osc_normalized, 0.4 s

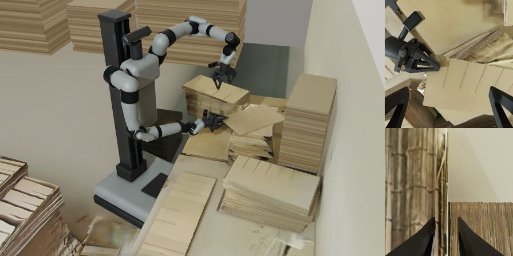R 368 260 232, 65 76 0, 0 1 100, 24. L 321 309 416, 0 0 -100, 25 97 0, 89. Camera 1167 -1290 1361, -45 69 -56, 84 55 0

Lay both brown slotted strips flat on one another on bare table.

[0.001, 0.001, 0.003, -0.016, 0.000, 0.000, 0.49, 0.000, 0.000, 0.000, 0.000, 0.000, 0.000, -0.99]
